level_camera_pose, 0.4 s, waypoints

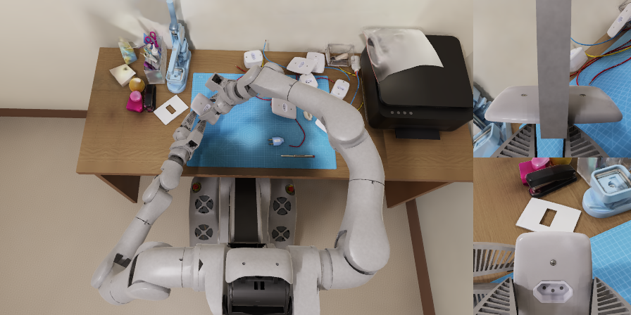R -97 1137 612, -53 83 16, 41 9 91, 84. L -124 1166 609, 30 25 92, 74 55 -39, 31. Camera 1252, 2 94 34, 100 -2 0
R476784403447583516541509591084 L469791402530525592574555461031

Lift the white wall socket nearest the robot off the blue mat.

R476784403447583516541509591079 L471791404531524592574555461032
